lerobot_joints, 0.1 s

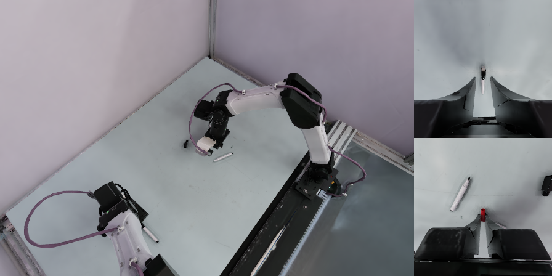R joints 19 122 87 -53 -14 -83, 377 -174 17, -4 24 -97, 98 20 1, 13. L joints -8 110 73 -35 -2 -8, 384 252 40, 32 -2 -95, 1 -100 2, 34. Camera 110 202 834, 33 -38 -86, -76 -65 0
{"right_j1.pos": 18.6, "right_j2.pos": 122.5, "right_j3.pos": 87.1, "right_j4.pos": -53.1, "right_j5.pos": -13.8, "right_j6.pos": -83.1, "right_grip.pos": 14, "left_j1.pos": -7.9, "left_j2.pos": 110.4, "left_j3.pos": 73.1, "left_j4.pos": -34.6, "left_j5.pos": -1.7, "left_j6.pos": -8.2, "left_grip.pos": 38}

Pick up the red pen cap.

{"right_j1.pos": 18.6, "right_j2.pos": 122.5, "right_j3.pos": 87.1, "right_j4.pos": -53.1, "right_j5.pos": -13.8, "right_j6.pos": -83.1, "right_grip.pos": 0, "left_j1.pos": -10.2, "left_j2.pos": 107.3, "left_j3.pos": 74.0, "left_j4.pos": -36.1, "left_j5.pos": -2.2, "left_j6.pos": -9.1, "left_grip.pos": 39}
